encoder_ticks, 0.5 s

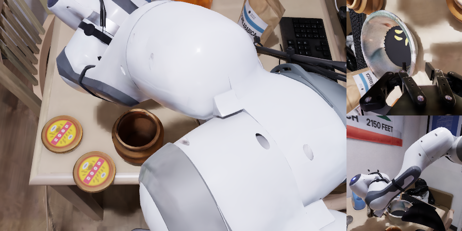R joints 34 33 1 -97 -35 109 41, 570 231 127, 9 -58 -81, -14 79 -59, 46. Camera 100 213 853, 43 -1 -90, 8 -100 4
2430,2418,2055,940,1649,3290,2514,46

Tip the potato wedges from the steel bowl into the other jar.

2395,2451,2049,899,1615,3370,2538,39
